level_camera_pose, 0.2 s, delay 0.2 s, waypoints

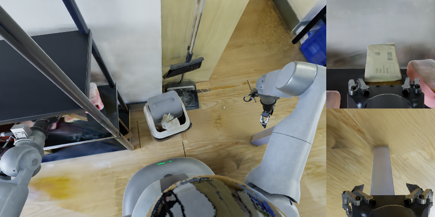R 604 970 300, 41 85 -34, 58 5 81, 97. L -483 714 298, -16 50 85, 98 0 18, 70. Camera 1252, 0 93 36, 100 0 0
R651742325541585466558505581097 L379678324484550585598500518070

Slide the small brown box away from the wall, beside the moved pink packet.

L380678325485549586598500518030
